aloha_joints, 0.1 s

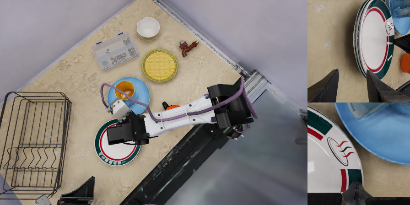R joints 57 113 80 -42 23 54, 254 14 46, 46 -1 -89, -1 -100 1, 0. L joints 32 49 22 -30 55 -6, 208 269 106, 70 -52 -49, 0 -68 73, 36. Camera 139 -1 767, 18 -16 -97, -69 -72 -1
[0.558, 0.850, 0.390, -0.524, 0.951, -0.105, 0.40, 1.000, 1.968, 1.404, -0.738, 0.404, 0.943, 0.00]

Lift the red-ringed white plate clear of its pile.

[0.558, 0.850, 0.390, -0.524, 0.951, -0.105, 0.40, 1.000, 1.966, 1.412, -0.737, 0.407, 0.941, 0.00]
